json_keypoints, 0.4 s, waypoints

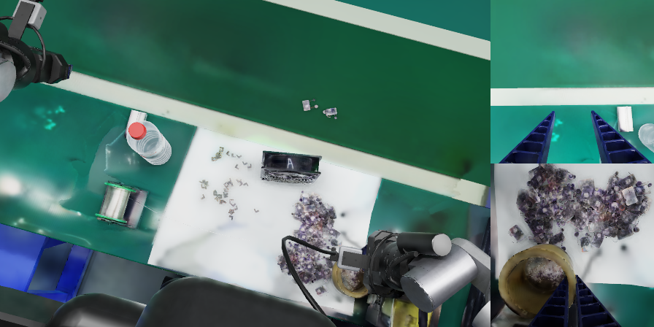R 213 -252 39, -4 31 -95, 99 12 0, 11. L 424 453 164, 44 0 -90, -1 -100 0, 50. Camera 185 -6 1056, 16 4 -99, 27 -96 0
{"right": {"points": [217.6, -289.1, 153.4, 197.7, -253.8, 39.4, 228.7, -250.1, 39.4]}, "left": {"points": [371.3, 452.6, 272.0, 423.4, 417.8, 163.8, 423.8, 487.6, 164.1]}}

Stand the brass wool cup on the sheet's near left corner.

{"right": {"points": [216.5, -288.9, 165.0, 202.1, -252.9, 51.0, 221.9, -250.5, 51.0]}, "left": {"points": [371.2, 452.2, 271.7, 423.4, 417.1, 163.6, 423.7, 488.0, 163.9]}}
